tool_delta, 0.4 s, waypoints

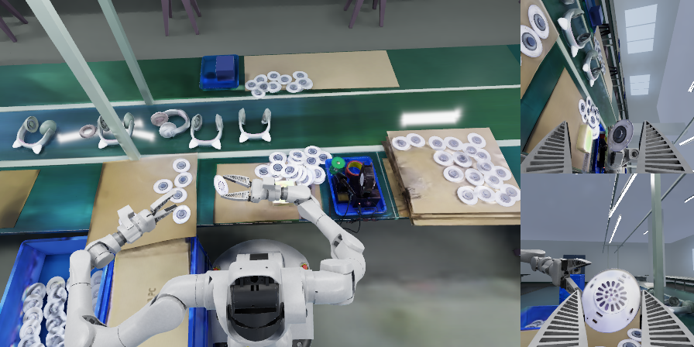R -179 1175 674, -98 -20 3, 4 -1 100, 82. L -388 1169 608, 65 19 73, 19 -98 8, 104. Camera 1414, -2 85 53, 100 3 0

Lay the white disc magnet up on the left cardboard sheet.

R527492530499522500499 L465540530480496487501
